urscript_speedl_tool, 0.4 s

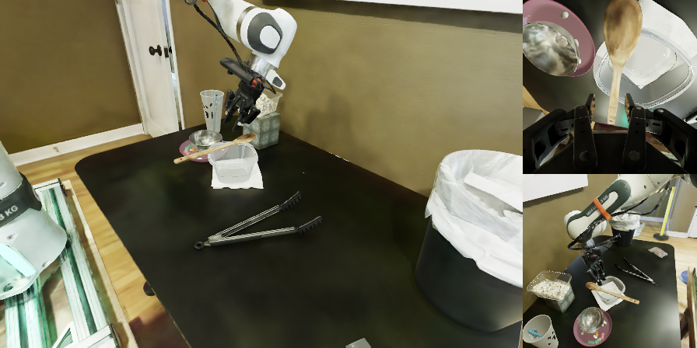R -79 332 773, -45 88 -17, 67 20 -72, 44. Camera 500, 3 56 83, 100 -6 0

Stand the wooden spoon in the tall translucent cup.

speedl(in_tool([-0.002, 0.013, 0.011, 0.01, -0.06, 0.01]), a=5)
rq_move(127)
